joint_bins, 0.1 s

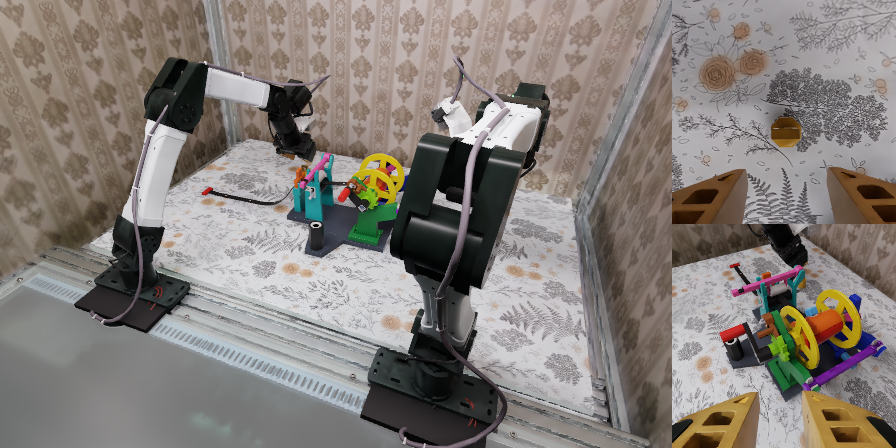R joints -10 65 61 -54 -59 -53, 266 -204 271, 42 79 -45, 88 -47 0, 22. L joints -16 123 100 -37 -7 -11, 520 190 96, 51 -1 -86, -3 -100 -1, 44. Camera -405 -304 598, 76 31 -58, 38 -92 0

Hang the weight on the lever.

128 128 128 128 128 128 63 128 128 129 127 128 128 122
